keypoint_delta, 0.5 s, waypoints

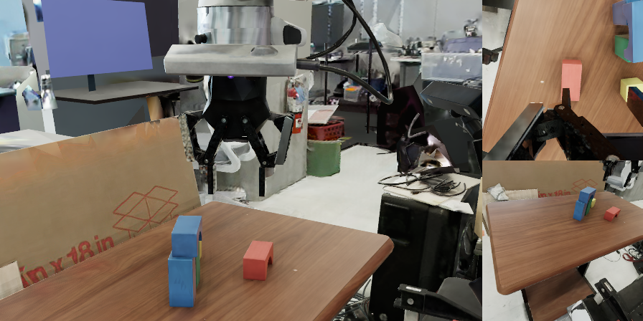R -4 196 643, 1 100 -1, -99 1 16, 60. Camera 315, 0 24 97, 100 0 0

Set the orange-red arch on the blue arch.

R528546512494500498505500505
